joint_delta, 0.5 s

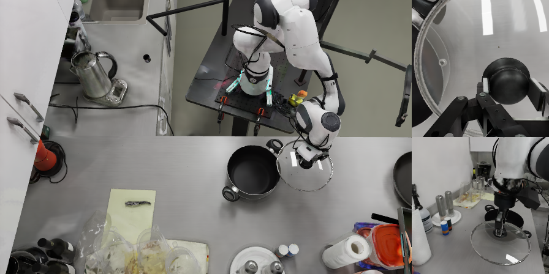R joints 19 9 22 -133 -5 141 29, 397 345 191, -1 3 -100, -26 96 3, 48. Camera 1078 138 1518, -43 -16 -89, -35 94 0

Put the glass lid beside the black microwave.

R566575505565434490625460
